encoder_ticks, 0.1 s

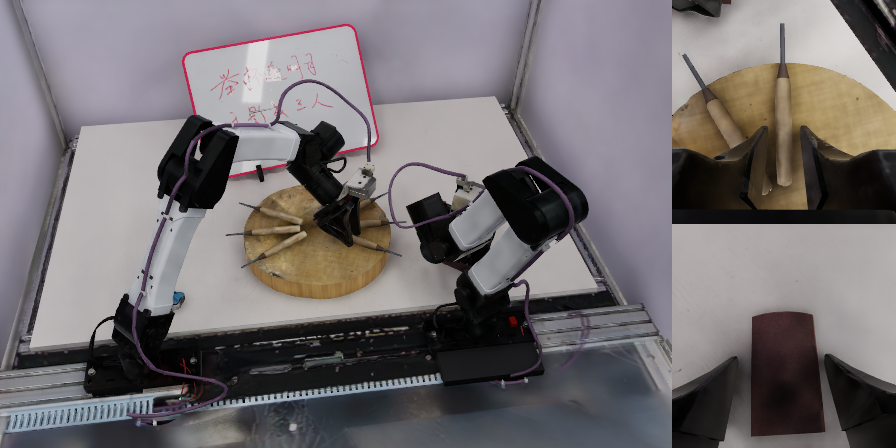R joints 24 69 6 14 55 43, 228 -339 21, 67 -60 -43, -66 -75 2, 84. L joints -47 126 97 -46 49 70, 235 -104 67, -44 -63 -63, -83 56 1, 28. Camera -739 62 1041, 72 -10 -69, -13 -99 0
2321,2838,2115,2212,2676,2533,84,1511,3483,3148,1525,2602,2843,28

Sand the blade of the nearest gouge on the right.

2324,2847,2121,2213,2683,2543,85,1511,3483,3148,1525,2602,2843,28
